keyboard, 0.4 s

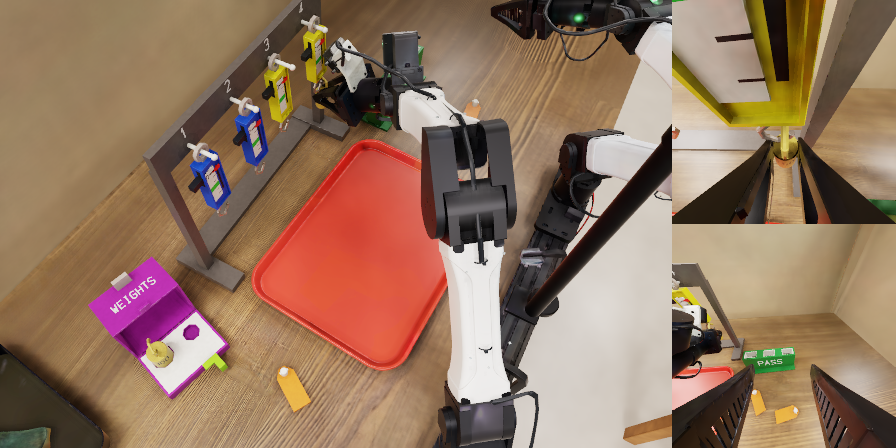R 285 517 740, -74 34 58, 61 -1 79, 57. L -24 660 675, -79 41 45, 49 -1 87, 24. Camera 794, 0 86 51, 100 0 0

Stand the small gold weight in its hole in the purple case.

L> d3 w3 x4
